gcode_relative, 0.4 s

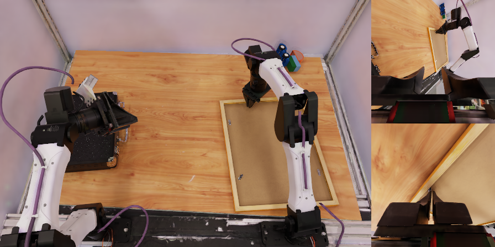R 478 -213 28, 14 -17 -98, -76 -65 0, 5. L 256 197 253, 59 -69 -43, -14 -61 78, 51. Camera -171 12 950, 51 3 -86, 2 -100 -2

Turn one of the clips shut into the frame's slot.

T1 G91 G1 X0.3 Y0.3 Z1.2 A0.6 B0.0 C13.8 S4.6
T2 G91 G1 X0.0 Y0.0 Z0.0 A0.0 B0.0 C0.0 S50.7
